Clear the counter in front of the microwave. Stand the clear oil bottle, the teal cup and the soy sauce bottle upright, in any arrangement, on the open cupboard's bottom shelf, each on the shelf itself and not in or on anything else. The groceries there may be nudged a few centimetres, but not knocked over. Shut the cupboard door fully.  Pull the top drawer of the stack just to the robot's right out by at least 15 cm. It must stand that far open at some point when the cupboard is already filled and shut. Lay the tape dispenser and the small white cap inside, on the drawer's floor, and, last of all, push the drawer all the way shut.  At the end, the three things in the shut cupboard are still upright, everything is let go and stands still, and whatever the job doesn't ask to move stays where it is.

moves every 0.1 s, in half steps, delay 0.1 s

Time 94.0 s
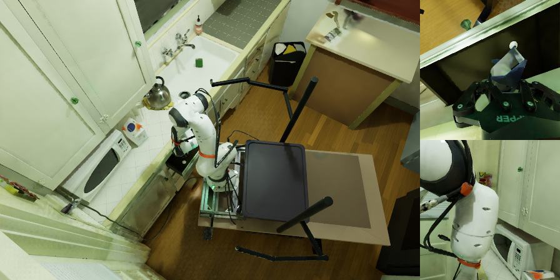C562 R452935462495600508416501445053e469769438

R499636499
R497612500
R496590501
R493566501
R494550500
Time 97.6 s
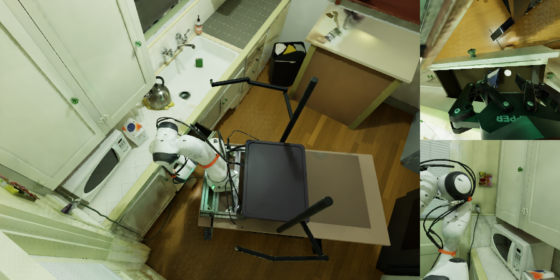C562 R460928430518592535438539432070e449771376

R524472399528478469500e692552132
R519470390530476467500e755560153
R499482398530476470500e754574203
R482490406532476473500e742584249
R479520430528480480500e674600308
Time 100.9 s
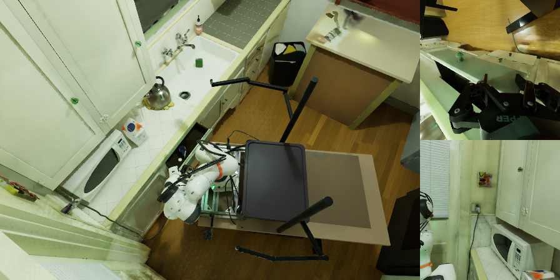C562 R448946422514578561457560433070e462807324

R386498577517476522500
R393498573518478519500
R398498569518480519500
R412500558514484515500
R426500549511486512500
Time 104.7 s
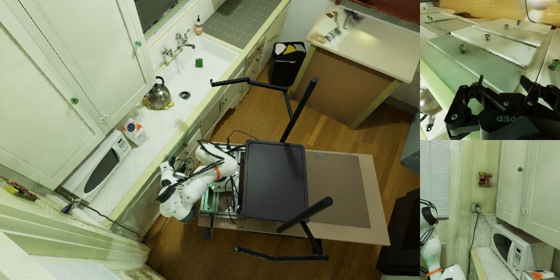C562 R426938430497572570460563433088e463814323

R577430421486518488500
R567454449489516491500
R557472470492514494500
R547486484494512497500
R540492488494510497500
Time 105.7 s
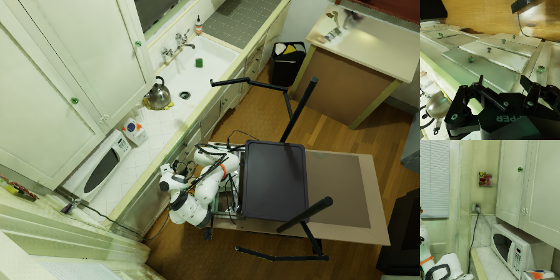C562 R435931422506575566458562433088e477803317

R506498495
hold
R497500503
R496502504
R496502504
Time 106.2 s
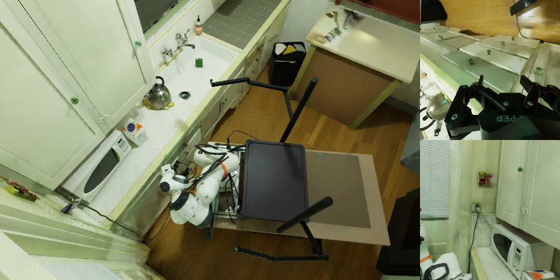C562 R436930421506575566458562433088e478801317

R496502504
R496502504
R496502504
R496502504
R496502504
R496502504
R496502504
R494502503
R496502501
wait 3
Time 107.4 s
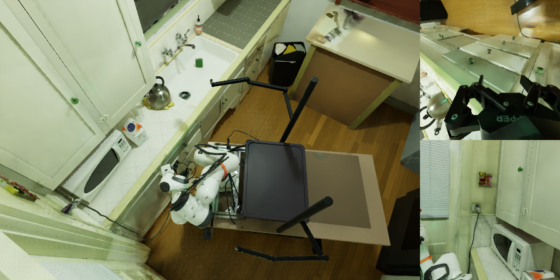C562 R435931422505575566458562434088e478802317

hold
hold
hold
hold
hold
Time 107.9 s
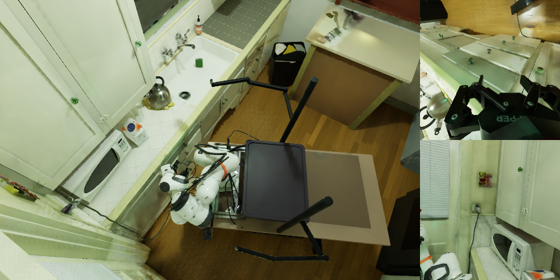C562 R435931422505575566458562434088e478802317

done
